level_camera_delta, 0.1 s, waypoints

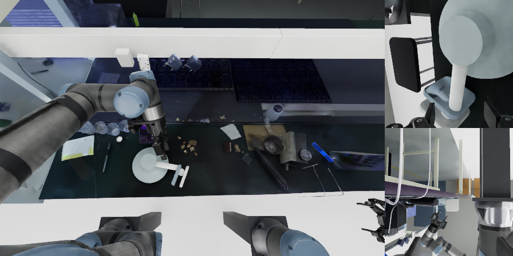R 673 693 -62, -96 19 22, -22 1 -98, 88. L -107 618 171, 16 79 -59, 0 59 80, 62. Camera 746, 1 91 42, 100 -1 0

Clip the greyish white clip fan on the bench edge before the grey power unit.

R501505500500501500500 L502504498499500500499
